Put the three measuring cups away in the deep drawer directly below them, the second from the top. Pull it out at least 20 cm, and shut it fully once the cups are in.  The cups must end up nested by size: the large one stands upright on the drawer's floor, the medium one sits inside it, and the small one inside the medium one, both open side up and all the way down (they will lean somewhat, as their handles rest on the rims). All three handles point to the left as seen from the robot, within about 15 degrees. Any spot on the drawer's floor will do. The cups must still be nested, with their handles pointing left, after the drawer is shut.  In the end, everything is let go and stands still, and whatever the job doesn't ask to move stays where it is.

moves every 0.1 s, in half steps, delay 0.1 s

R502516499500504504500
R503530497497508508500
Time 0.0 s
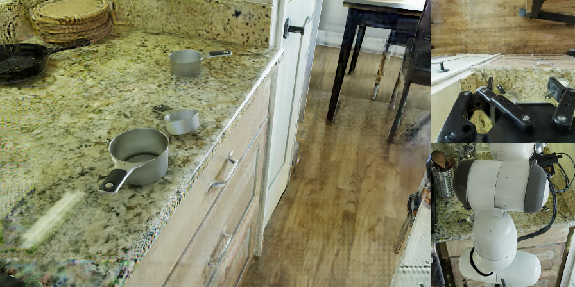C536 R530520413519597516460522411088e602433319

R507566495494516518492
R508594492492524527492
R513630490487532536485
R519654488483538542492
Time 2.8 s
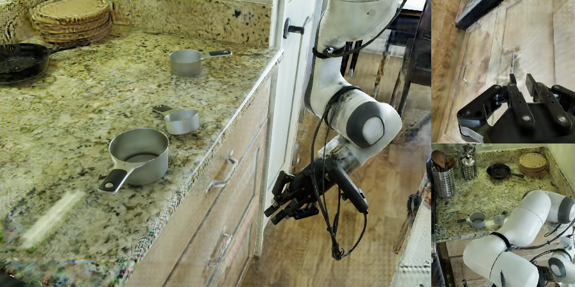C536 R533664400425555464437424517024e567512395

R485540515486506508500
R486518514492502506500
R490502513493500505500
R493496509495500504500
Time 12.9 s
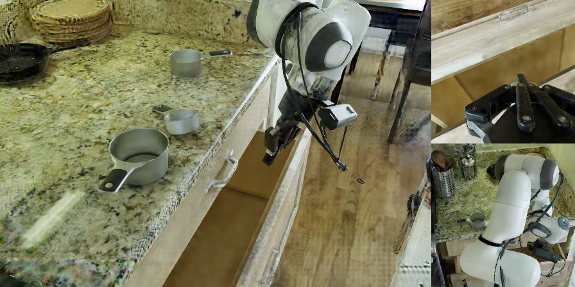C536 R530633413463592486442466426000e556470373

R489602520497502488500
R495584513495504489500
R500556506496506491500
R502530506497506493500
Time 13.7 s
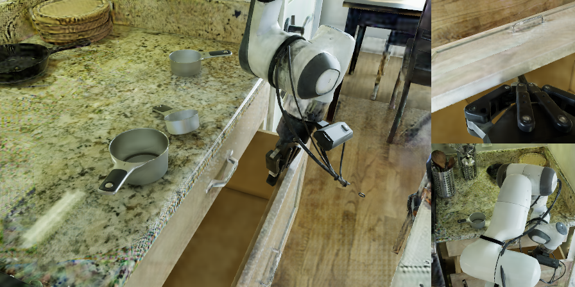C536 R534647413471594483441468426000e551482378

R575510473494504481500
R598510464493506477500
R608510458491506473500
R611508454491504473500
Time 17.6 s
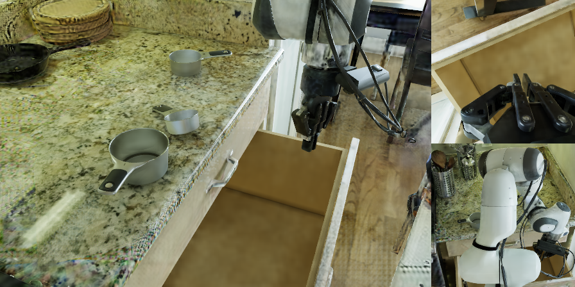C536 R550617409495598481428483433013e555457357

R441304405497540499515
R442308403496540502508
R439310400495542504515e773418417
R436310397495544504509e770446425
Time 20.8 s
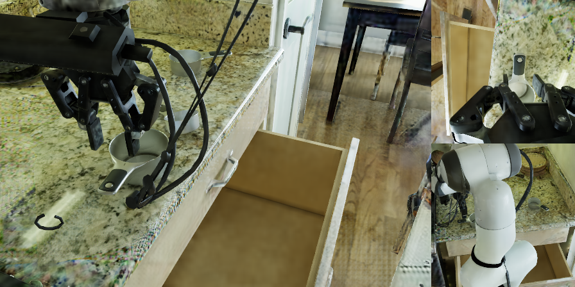C536 R472571344500600500403500525046e569439324

hold
hold
hold
hold
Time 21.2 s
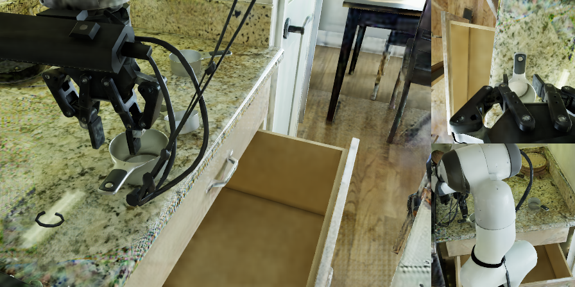C536 R472571344500600500403500525046e568439324

hold
R497514497
R491526493
R488546492
R487560495
R484560498
R486556502
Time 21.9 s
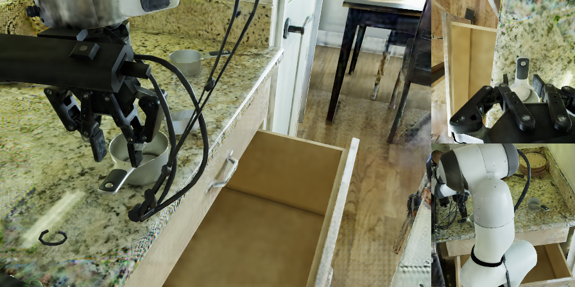C536 R472576343502600499403502525046e565440324

R486542502
R486532502
R486520502500500506500
R487512499500500506500
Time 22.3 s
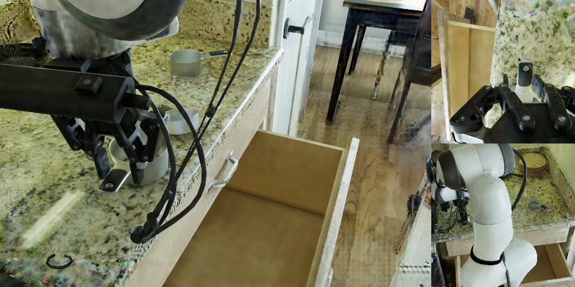C536 R472582343503600499403503526046e561442325

R487506499500500506500
R488504498500500506500
R489504500500500506460
R489504500500498506460
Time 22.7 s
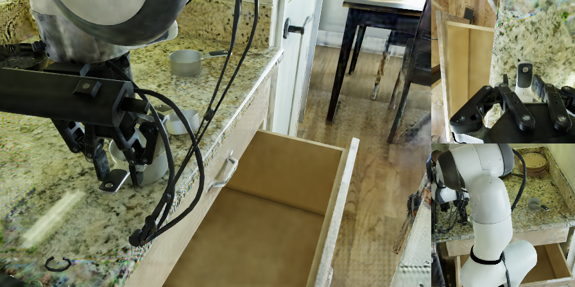C536 R472583343503600499403503526044e560443325

R493504499500498504460
R497504499499498503468
R501504497501498502474
R502504499501498502474
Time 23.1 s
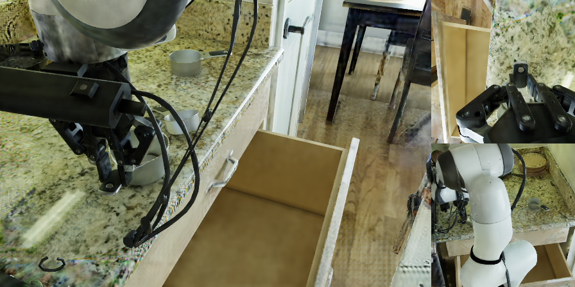C536 R470583343501600499403501526026e560443325

R504504498500498500474
R504502500
R506502500
R507502501
R507502501
R507482501
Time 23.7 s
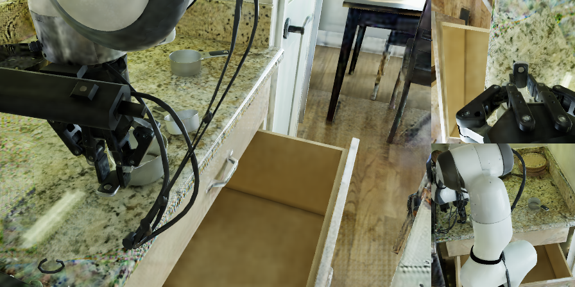C536 R470583343500600500403500526026e560443324

R507462501
R507426501
R507392501
R507382501
R506386504
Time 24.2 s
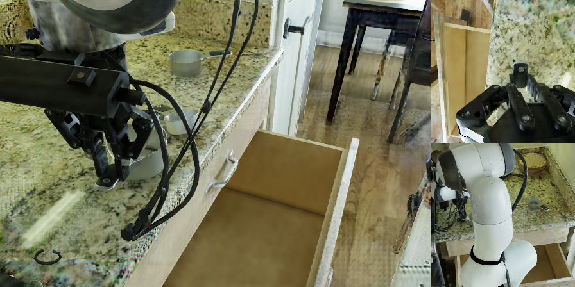C536 R470578342500600499403500525026e563441324

R507416506
R508446508
R506466510
R506476510
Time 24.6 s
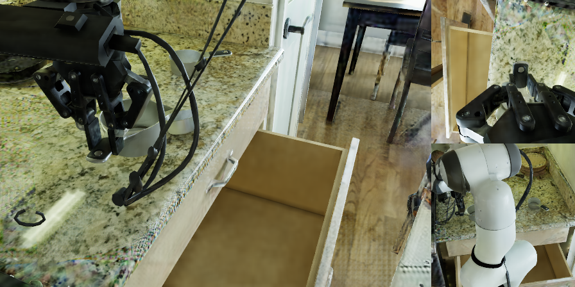C536 R470568342499600498403499525026e569439324

R502480510
R499482509
R498486505
R498492501
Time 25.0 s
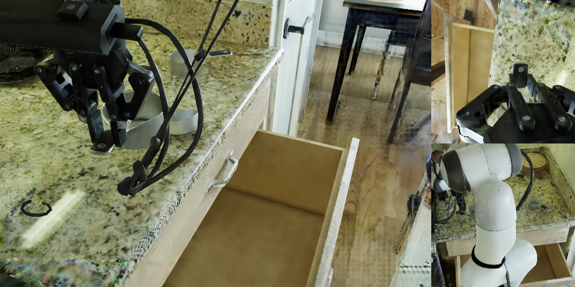C536 R471566343500600499403501524026e570438324

hold
R498502496
R500504496
R499504498
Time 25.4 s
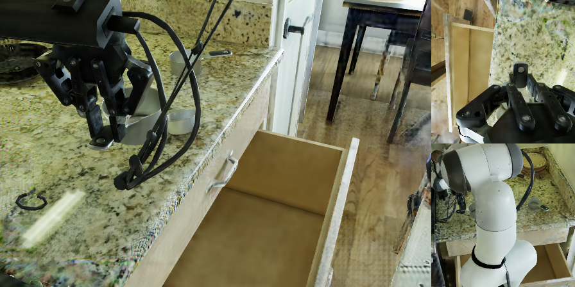C536 R471565343500600499403500525026e571438324

R499504498
R500504500
R500504500
R500504500
R500504500
R500504500
R514504514500502500490
R529504527502502499490
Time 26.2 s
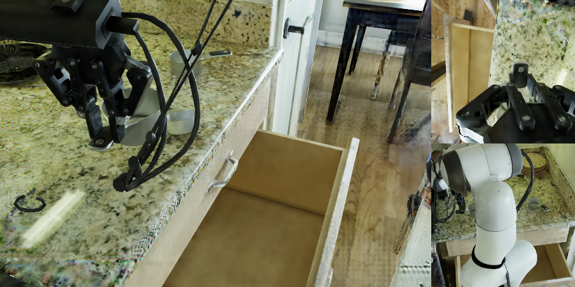C536 R471565343500600499403501525026e571438324

R563504558504506498490
R591500584506508500490
R619494604507510501490
R634486615508510503490
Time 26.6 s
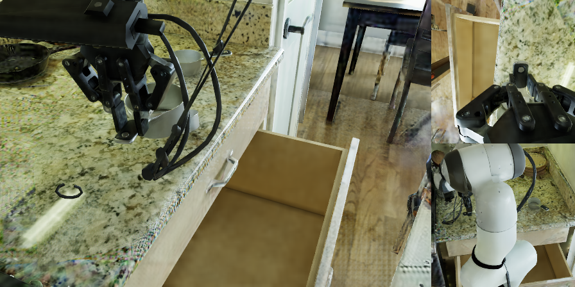C536 R479568352504600502404503529026e573437325

R642484619509510505490
R643484616509508505490
R642486612509508507490
R639488611508506508490
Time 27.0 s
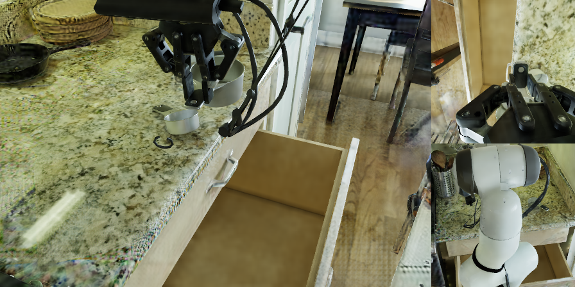C536 R499567372508599507407504537026e585435328

R635490613508506508490
R634490614508504508490
R632490614509504507490
R630492615509504507490
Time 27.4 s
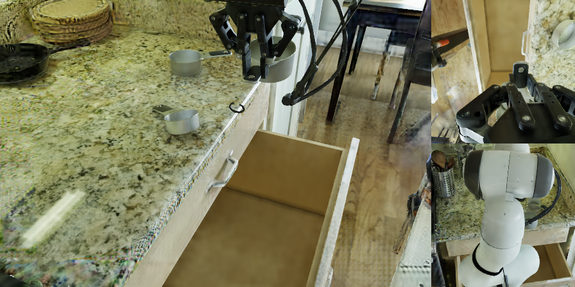C536 R521567391509599511410504543026e595434329

R620510606509504507490
R608530598509502507490
R580574573507500506490
R555614555505498507490
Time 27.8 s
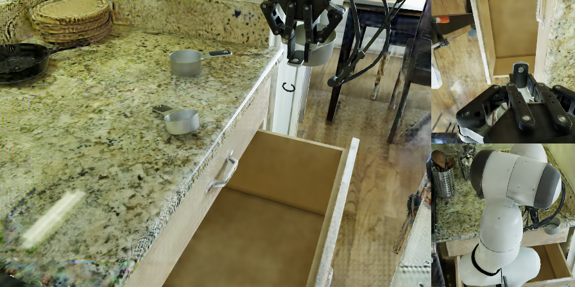C536 R540569408509599514412501548026e599434331

R526656532502496504490
R511684521499494503490
R500700515496494502490
R499706518
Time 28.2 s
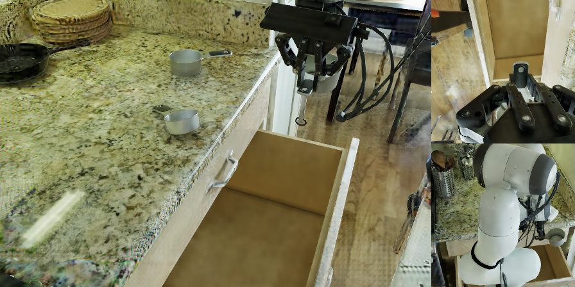C536 R545587411506599514413498549026e585438340

R499710520497496499490
R498710522
R495710526497498503490
R494708526495498504490
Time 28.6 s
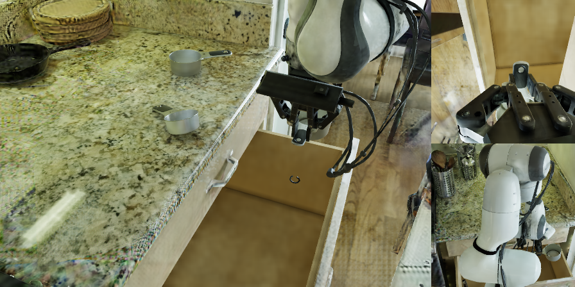C536 R546616410507599512412500548026e561453357

R490708524492498508490
R488708524491498510490
R485710521489500511490
R483710522490500513490
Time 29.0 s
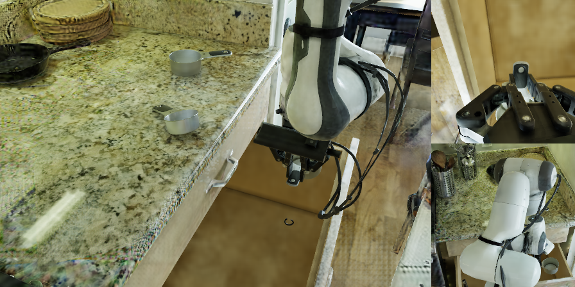C536 R547644410507600506412503547026e553477375

R473706524492500512490
R465702525495498513490
R461680525496498512490
R460660523498498512490
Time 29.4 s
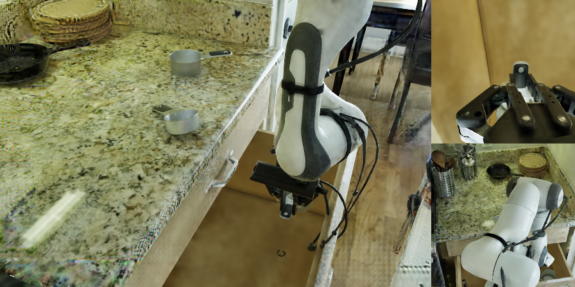C536 R545671412504600500412504547026e553502387

R467624520498500510490
R475596517499500507490
R482568514498500505490
R488550512
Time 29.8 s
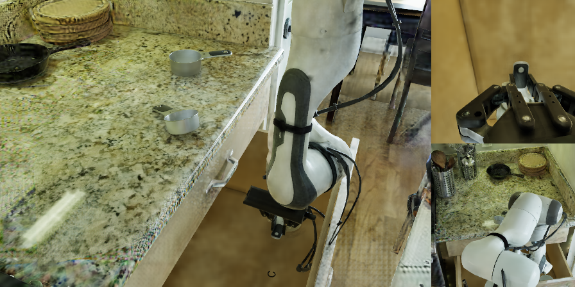C536 R542689413502600500412502547026e554520388

R490532506
R491522504
R494514500
R494510500
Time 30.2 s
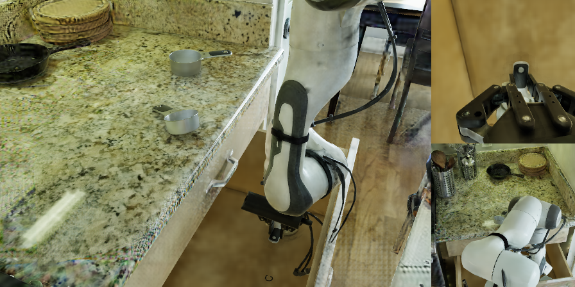C536 R541693415502600500412502547026e554525388

R495506498498502505518
R495506498498502505518
R497506497498502505518
R497506497498502505511
